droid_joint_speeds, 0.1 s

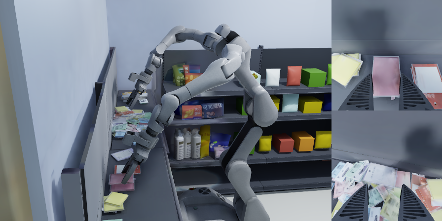R joints 61 -60 -127 -118 129 -23 -43, 585 -173 132, 51 11 -85, 22 -98 0, 86. L joints -50 75 127 -70 -94 34 -9, 599 577 51, 51 0 -86, 2 -100 1, 74. Camera 530 1853 827, -9 -94 -34, -100 9 0

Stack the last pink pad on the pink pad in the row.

[0.00, 0.00, 0.00, 0.00, 0.00, 0.00, 0.00, 0.27, 0.10, -0.06, -0.01, 0.08, -0.02, -0.07, -0.04, 0.43]
